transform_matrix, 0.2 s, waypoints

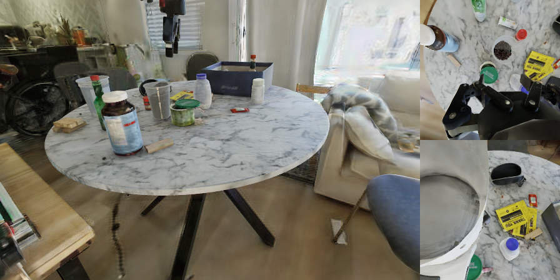R 572 -118 218, -7 13 -99, 82 58 2, 88. Camera 82 -643 284, 69 55 -47, 60 -80 -4
matrix: -0.575 0.815 -0.071 0.572 0.804 0.579 0.133 -0.118 0.150 0.020 -0.989 0.218; gripper: 0.088

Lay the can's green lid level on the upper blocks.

matrix: -0.691 0.719 -0.076 0.622 0.717 0.695 0.059 -0.191 0.096 -0.014 -0.995 0.164
